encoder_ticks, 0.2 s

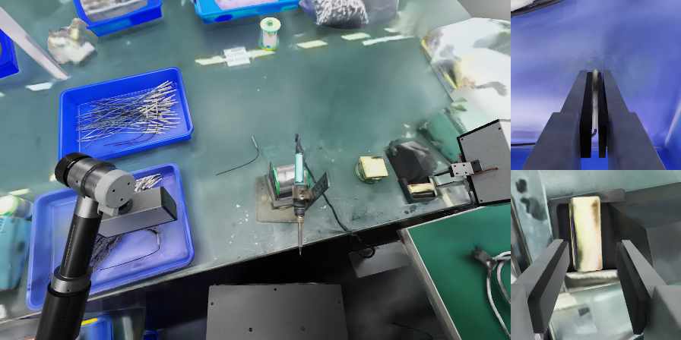R joints 127 -55 -110 -94 53 108 -69, 455 -376 92, 10 17 -98, 99 3 10, 24. L joints -92 -94 113 -116 -3 126 -40, 351 323 31, -14 -3 -99, 25 -97 -1, 2. Camera 257 79 638, 39 -1 -92, -1 -100 0
3495,1420,797,983,2647,3279,1267,24,1003,984,3338,728,2013,3479,1595,2

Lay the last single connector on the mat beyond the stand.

3496,1418,794,985,2646,3280,1267,24,978,962,3321,701,2010,3507,1570,0
